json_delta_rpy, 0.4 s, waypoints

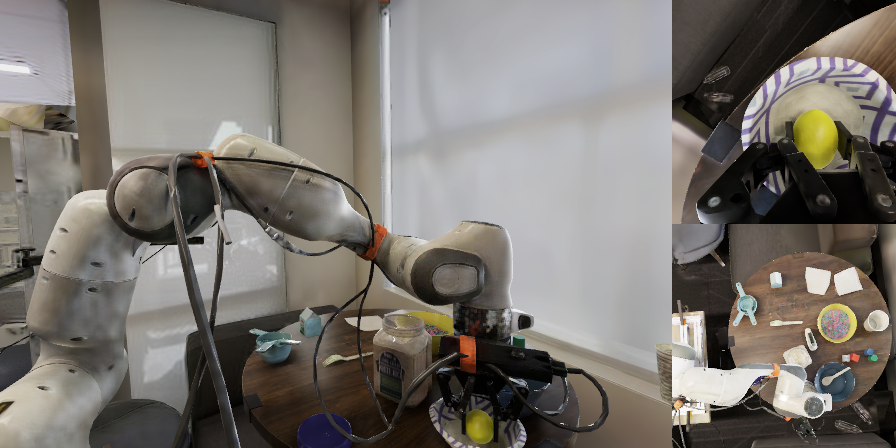R 600 -198 23, -1 -1 -100, -67 75 0, 45. Camera 162 -565 409, 44 90 -7, 90 -44 -2

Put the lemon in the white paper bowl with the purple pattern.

{"arm": {"position": {"x": -2.8, "y": 4.2, "z": 3.1}, "rotation": {"roll": 0.8, "pitch": -0.5, "yaw": -0.2}, "grip": 0.06}}
